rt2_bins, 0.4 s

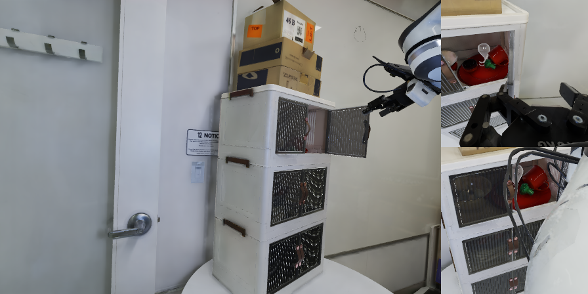R 514 -399 751, 86 -27 -44, -29 -96 2, 87. Camera 152 570 628, 82 -57 -4, -57 -82 5

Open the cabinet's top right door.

0 127 126 128 128 128 128 0
